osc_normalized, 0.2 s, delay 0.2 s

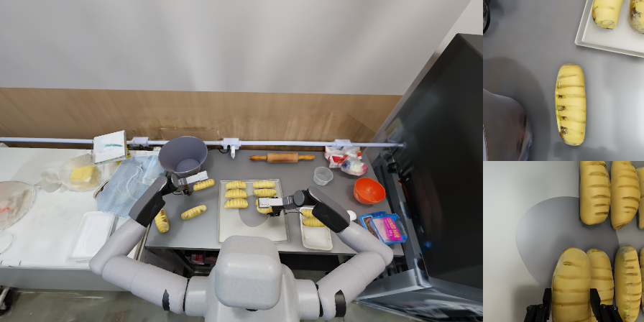R 386 -95 84, 23 43 -87, 96 5 28, 43. L 509 332 74, 51 -6 -86, -82 -35 -46, 64. Camera -60 29 1018, 62 2 -78, 3 -100 0

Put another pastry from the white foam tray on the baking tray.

[-0.005, 0.006, -0.136, -0.002, 0.009, 0.016, -0.07, 0.086, -0.166, -0.030, -0.022, 0.069, -0.005, -0.83]
